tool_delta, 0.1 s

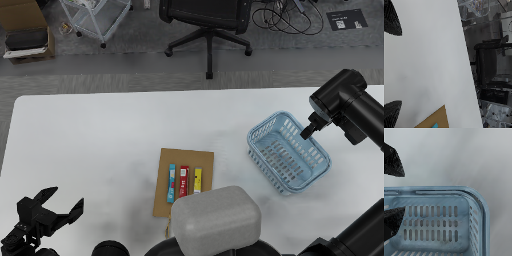R 401 1116 444, 0 100 -1, -81 -1 -58, 47. L -407 1106 237, 32 57 76, 93 -3 -37, 92. Camera 1295, -1 92 38, 100 1 0

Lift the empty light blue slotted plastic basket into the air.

R500499528500500500501
